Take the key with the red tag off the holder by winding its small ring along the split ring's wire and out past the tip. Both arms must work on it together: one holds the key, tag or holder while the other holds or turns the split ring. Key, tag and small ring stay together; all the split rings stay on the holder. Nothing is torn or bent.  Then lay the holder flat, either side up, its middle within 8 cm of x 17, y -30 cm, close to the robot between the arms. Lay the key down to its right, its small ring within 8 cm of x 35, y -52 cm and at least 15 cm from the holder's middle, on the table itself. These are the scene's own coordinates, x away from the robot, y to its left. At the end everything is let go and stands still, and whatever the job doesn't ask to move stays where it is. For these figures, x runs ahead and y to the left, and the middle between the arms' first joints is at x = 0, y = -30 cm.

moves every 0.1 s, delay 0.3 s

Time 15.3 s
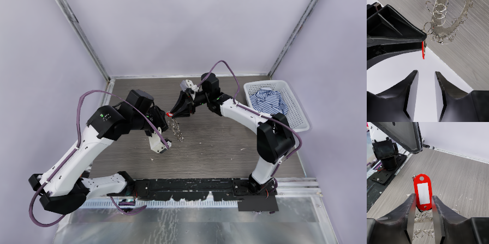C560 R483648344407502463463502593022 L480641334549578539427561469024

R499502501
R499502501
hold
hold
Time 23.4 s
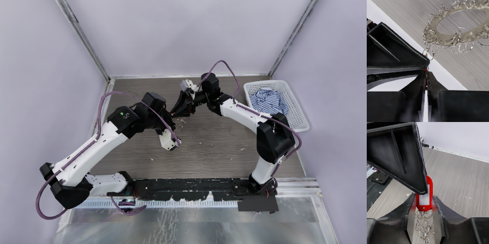C560 R483648345407503463463503593022 L487651340549578539427561468004

hold
hold
hold
hold
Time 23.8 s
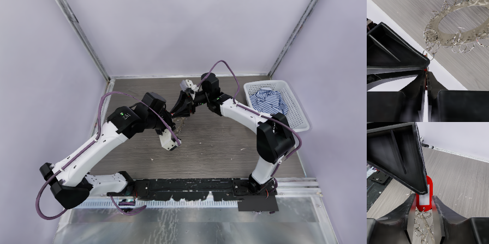C560 R483648345407503463463503593022 L487650340549578539428561468004

hold
hold
hold
hold
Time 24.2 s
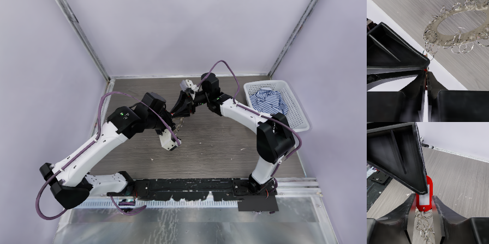C560 R483648345407503463463503593022 L487650340549578539428561468004

hold
hold
hold
hold
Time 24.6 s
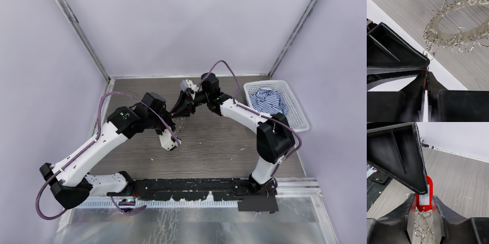C560 R483648345407503463463503593022 L487651340549578539427561469004

hold
hold
hold
hold
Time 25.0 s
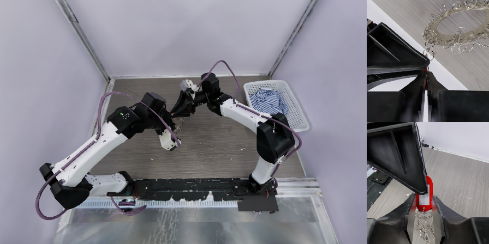C560 R483648345407503463463503593022 L487650340549578539427561469004

hold
hold
hold
hold
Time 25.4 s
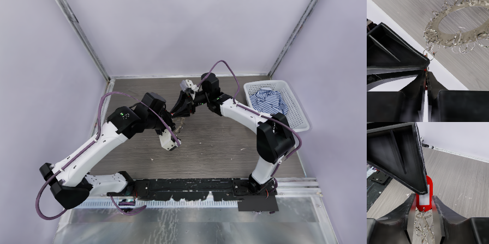C560 R483648345407503463463503593022 L487650340549578539427561469004

hold
hold
hold
hold
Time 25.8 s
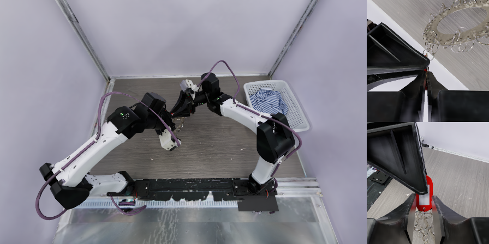C560 R483648345407503463463502593022 L487650340549578539427561469004

hold
hold
hold
hold
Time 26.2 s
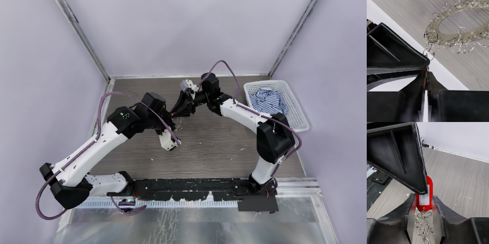C560 R483648345407503463463502593022 L487650340549578539427561469004

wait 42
R503500501499500500514
R506500502499500500510
R509501503499501500510
R512501503500501501500
R514501503500502502500 L498502503
R515498503501503504500 L498502503
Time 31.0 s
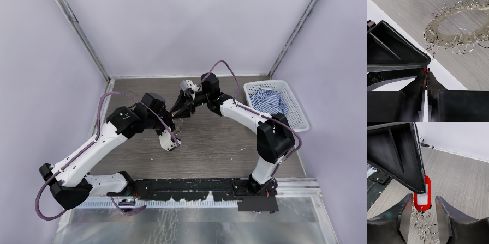C560 R483649345407503463463503593032 L488650339550577539428562470004

R515494502503505507500 L499502503496493499497
R514489500505506509500 L499501503493487496497
R513487500505507511500 L499501503489482493497
R511485501506509512500 L499503502487478492497
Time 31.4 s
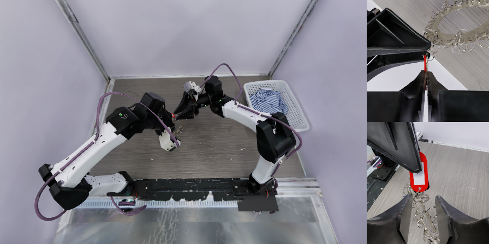C560 R487654347406503467467509594032 L488650339551577538428562470004

R510487501506511513500 L499504502485477492497
R509489500506512513500 L500504502485476491497
R507490501506513514500 L500504501485477491497
R506489502506513513500 L500503501486478491497
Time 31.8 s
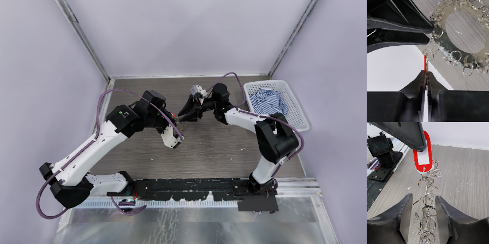C560 R491658347404497474473510596032 L488648340551577539437564456004

R504487503506512512500 L499504500489482493497
R502489503505511511500 L500506500488482494497
R500491503504511511500 L500505501488482493497
R500492503504509509500 L500505501490484495497
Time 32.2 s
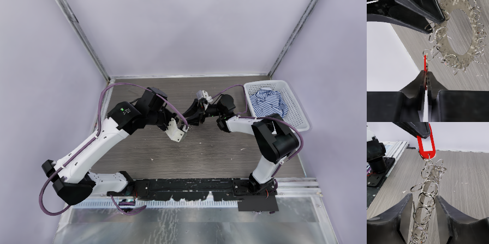C560 R494660346402490484483508598032 L489647341550577540454563437004

R497493503504508508500 L499506501488483494497
R494493502503506507500 L498506501487481494497
R493493501503504506500 L499506502485478492497
R494494499503503505500 L499506502484477491497
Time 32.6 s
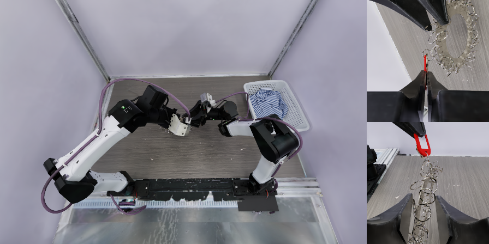C560 R495660346401484493492506600032 L489646342551576540468560427004

R496494499502502504500 L498507501484477491497
R497494498502501503500 L497507501483476491497
R497494498502500503500 L498507500487482493497
R497494498502500503500 L498506500490488496497
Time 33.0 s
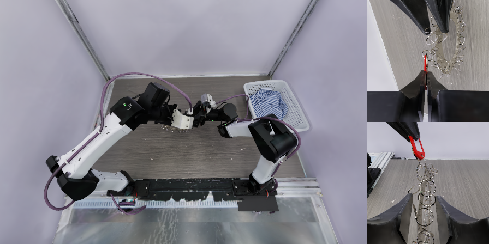C560 R494660347402482497496505600032 L490645343550577540485554417004

R497495498502500503500 L499507499493493498497
R498497498 L499506500495495499497
R499498499 L499506501496496500497
L499506501497497501497
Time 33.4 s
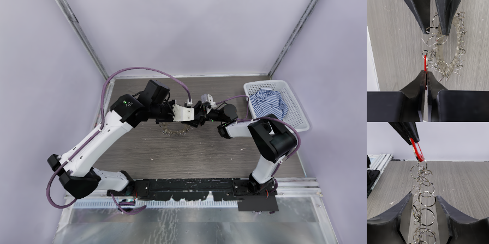C560 R494659347402480498497505600032 L490645344550577541501546411004

L499505502498498501497
L499504501
hold
hold
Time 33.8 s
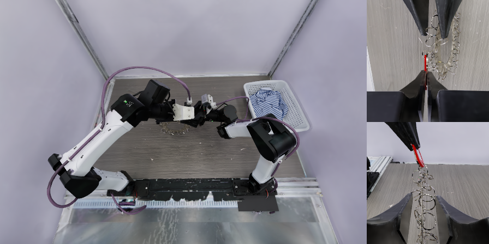C560 R493658347402478498497503600032 L490646344549578540504543410004

hold
hold
hold
hold
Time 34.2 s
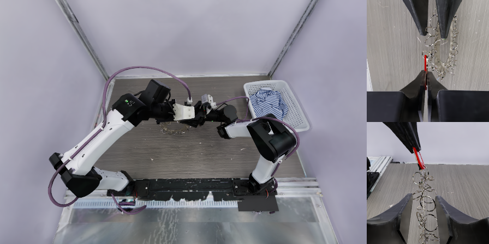C560 R493658347402478498497503600032 L490647344548578539505543410004

hold
hold
hold
hold
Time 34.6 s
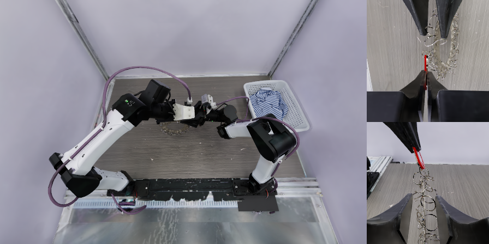C560 R493658347402478498497503600032 L490647344548578539505543410004

hold
hold
hold
hold
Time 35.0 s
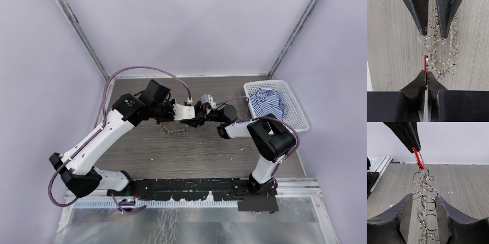C560 R493658347402478498497503600032 L490647344548578539505543410004

R499499500500500491500 L499500500500497495497
R498496500501500483500 L499501500499493491497
R498492500502499478500 L499500499499490486497
R498484499505498477500 L502496500499488482497
R498490499504498480500 L505493500500488479497
R500505497500498483500 L507492502499489478497
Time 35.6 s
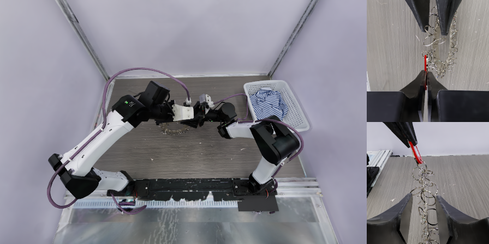C560 R493660347401487499499507600032 L488648344548578540508542410004

R502511497499498488500 L508493502499489477497
R502506498500499493500 L508492503499490476497
R501493500503499498500 L509492502498490476497
R499486501505499501500 L509490502498491476497
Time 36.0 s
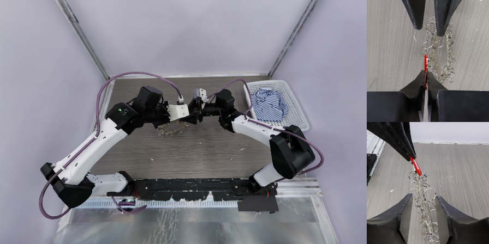C560 R492655347400502498498503600032 L486649344552572545523539411004

R498482502506498502500 L510489503499491475497
R498481502506498503500 L510490503498492475497
R499485500505498503500 L510490502499495480497
R500492498503498502500 L511488503500498486497
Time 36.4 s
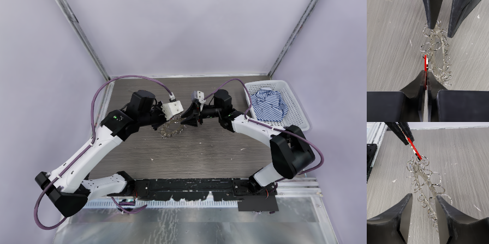C560 R493661347401511499500508600032 L484649344559563551541531414004

R501496497 L512487503502500490497
R500499498 L511490502502501493497
L509492501501502494497
L508493501501502495497
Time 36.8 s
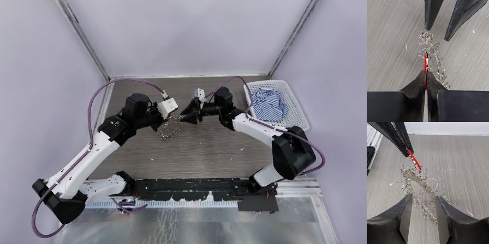C560 R492657347400509499499503600032 L484648345563556554551523417004

L506494501501502496497
L505496500501501497497
L503498500
hold
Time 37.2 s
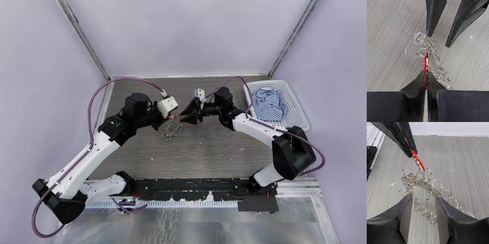C560 R492657347400509497497503600032 L485647345565553554552522417004

hold
hold
hold
R501502500
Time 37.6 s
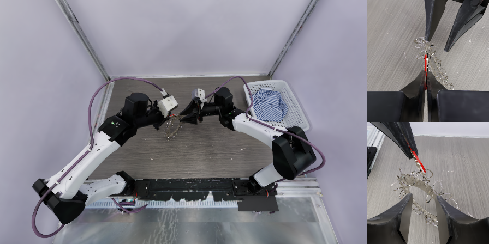C560 R492656347400508497497502600032 L486646345567551554552521417004

hold
R501502500
R501502500
hold
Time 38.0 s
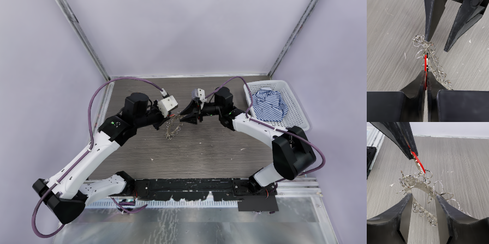C560 R492656347400508497497502600032 L486646345567551554552521417004

R501502500
hold
hold
hold
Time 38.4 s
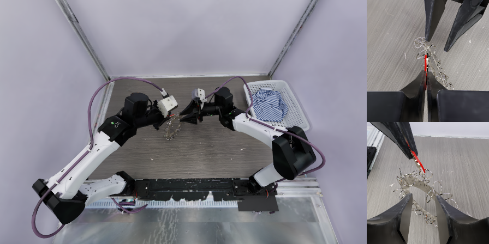C560 R492656347400508497497502600032 L486646345567551555552521417004

hold
hold
hold
hold
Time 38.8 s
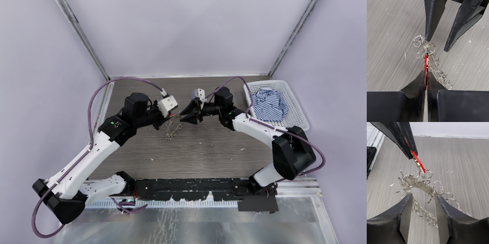C560 R492656347400508497497502600032 L486646345567551555552521417004

hold
hold
hold
hold
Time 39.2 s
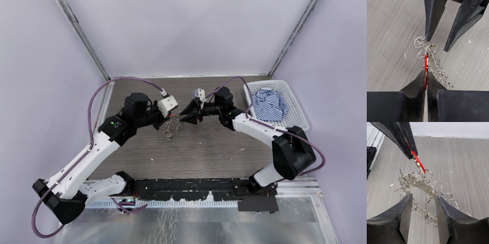C560 R492656347400508497497502600032 L486646345567551555552521417004

hold
hold
hold
hold
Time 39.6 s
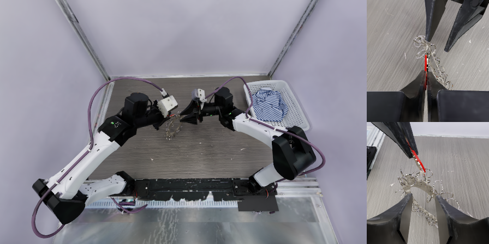C560 R492656347400508497497502600032 L486646345567551555552521417004

hold
hold
hold
hold
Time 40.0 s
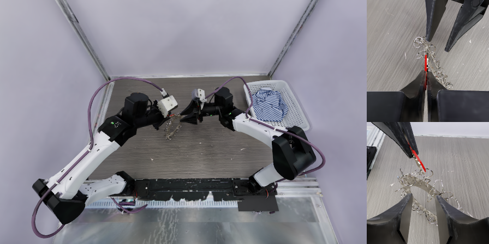C560 R492656347400508497497502600032 L486646345566551555552521417004

hold
hold
hold
hold
